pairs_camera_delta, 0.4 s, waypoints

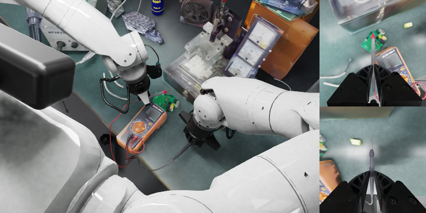R 98 115 858, -14 51 85, 69 67 -29, 10. L -53 -30 903, 13 39 91, 40 82 -41, 10. Camera 860, 0 -48 -88

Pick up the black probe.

R: position x=-3 y=+7 z=+4 rotation rx=+0.6 ry=+7.5 rz=+3.7 grip=-10 | L: position x=-33 y=+3 z=+2 rotation rx=+2.7 ry=-4.6 rz=-16.8 grip=-10
